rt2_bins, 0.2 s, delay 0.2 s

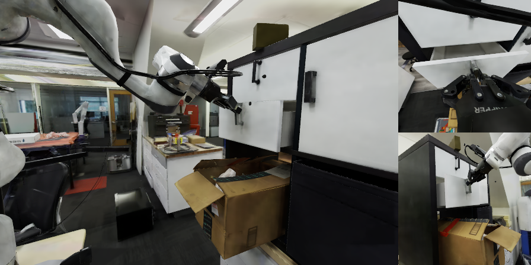R 695 36 531, 86 -13 -50, -16 -99 -2, 16. Camera 256 -471 533, 47 87 -14, 88 -47 0

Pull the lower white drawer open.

0 98 129 128 128 128 128 255
